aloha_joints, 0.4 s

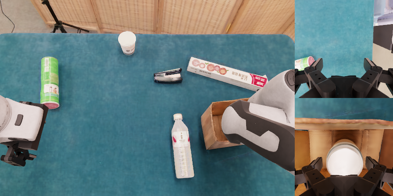R joints -19 7 8 -145 -3 153 115, 454 -339 86, 1 -1 -100, -19 98 -1, 85. L joints -2 -38 5 -160 3 122 47, 327 268 250, 0 0 -100, -100 2 0, 85. Camera 228 -32 819, 38 3 -93, 6 -100 -1
[-0.028, -0.666, 0.084, -2.788, 0.060, 2.123, 0.816, 1.00, -0.326, 0.119, 0.132, -2.539, -0.044, 2.673, 2.002, 1.00]

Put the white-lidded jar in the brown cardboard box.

[-0.028, -0.666, 0.084, -2.788, 0.060, 2.123, 0.816, 1.00, -0.319, -0.126, 0.130, -2.484, 0.026, 2.360, 1.951, 1.00]
